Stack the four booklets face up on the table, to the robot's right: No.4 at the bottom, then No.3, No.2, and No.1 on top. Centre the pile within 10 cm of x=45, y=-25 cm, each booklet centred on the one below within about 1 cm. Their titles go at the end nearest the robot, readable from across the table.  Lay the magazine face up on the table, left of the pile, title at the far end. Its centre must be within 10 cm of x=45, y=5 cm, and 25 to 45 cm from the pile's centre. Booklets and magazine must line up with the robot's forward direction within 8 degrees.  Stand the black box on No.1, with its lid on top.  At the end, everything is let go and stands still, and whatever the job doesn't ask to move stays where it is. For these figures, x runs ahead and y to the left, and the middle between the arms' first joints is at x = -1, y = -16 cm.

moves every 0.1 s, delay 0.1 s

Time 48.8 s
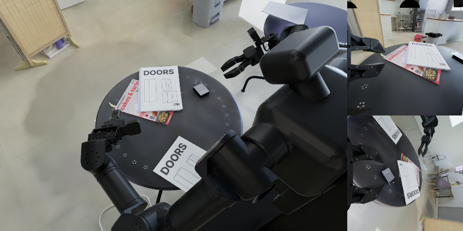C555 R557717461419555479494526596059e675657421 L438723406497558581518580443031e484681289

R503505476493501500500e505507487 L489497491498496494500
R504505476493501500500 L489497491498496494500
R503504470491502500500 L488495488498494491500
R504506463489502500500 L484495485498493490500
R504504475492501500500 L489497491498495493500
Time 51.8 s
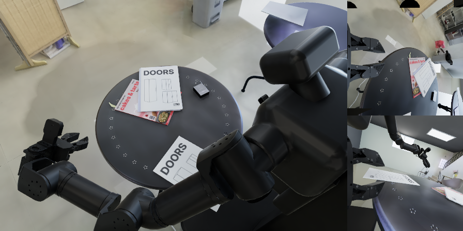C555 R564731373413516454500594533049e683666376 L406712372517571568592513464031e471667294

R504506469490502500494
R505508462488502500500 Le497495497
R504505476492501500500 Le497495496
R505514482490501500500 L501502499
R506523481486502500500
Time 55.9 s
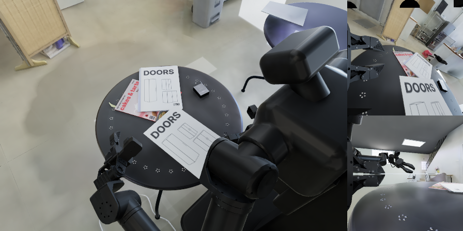C555 R543723373404500472500600500002e671677363 L447717377489549586566568470037e507681259

R491499523500505500499 L522503501504501507500
R490499526500506500499 L522503501504502506500e515498492
R488499532500508501499 L525503502505502509500e518498491
R485498537500509501499 L533505503505502510500
R490499526500506500499e496505509 L524504502503501506500
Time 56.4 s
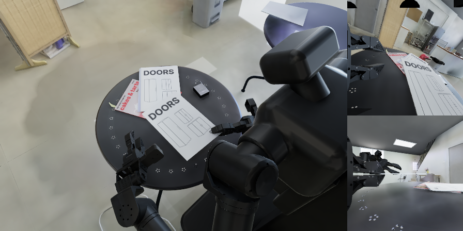C555 R536724389401500485500600500002e667681365 L461718378483537591551583476037e518682255

R490498527501506500499e497505511 L524503502503501506500
R488500529501507500499 L526502503505502510500
R486498534500509501499 L533504503506502510500
R490498525500506501499 L522503501504501506500
R490499526500506501499e495505511 L523503502503502505505
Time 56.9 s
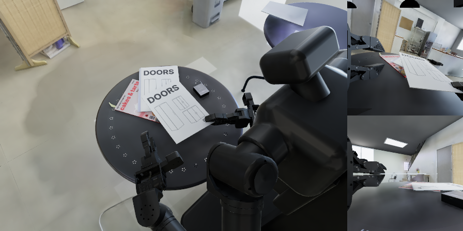C555 R531723402400500497500600501002e663684367 L473719379481527594538591482037e529682253

R488499533500508500499e493506512 L525502503504502510505
R486499534500508500499 L533504503505502510500
R490498523500505501499 L523503502504501506500
R496498510 L525503503504501507500
R500499504e505498509 L528502503506501510500
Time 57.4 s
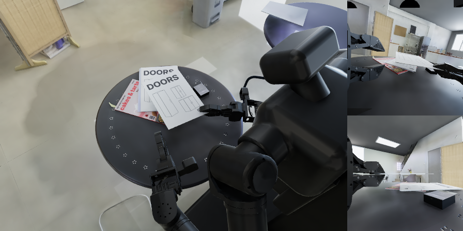C555 R527723414400500506500600501002e660687371 L484720380479516596521597489041e537682252

R500499503e506497510 L532503503506502509500
L519503501503501505500e504495496
L515503501502501504500e500495495
L515502502502501505500
L516502502502501504500
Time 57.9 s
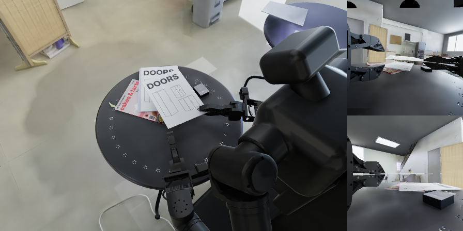C555 R527723415400500506500600500002e661687373 L494721381480507598510599495041e541681252

Re505498507 L512501501502500504500
Re505498508 L509501500502500503500
R500500498 L508501500502500502500e497497496
L507502500501500503500e495496495
L509503501
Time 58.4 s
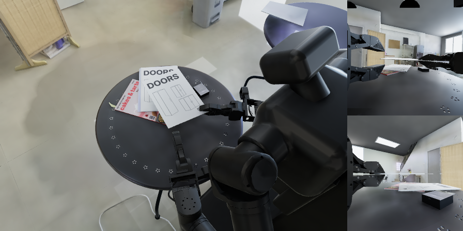C555 R527723415400500507500600501002e662686374 L500722382480501598503600499041e543680251

L509502501501500502500
L505501500
L502502499
Le496498498
Le496498498
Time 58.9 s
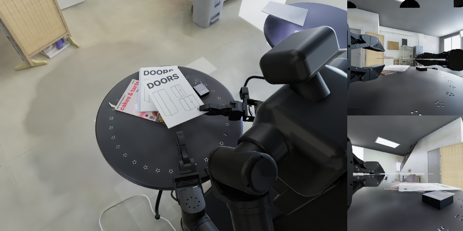C555 R527723415400499507499600501002e662686375 L502722382481500598501600501041e544680251

hold
hold
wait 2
L498499515
L496499528
L495497531501500501500
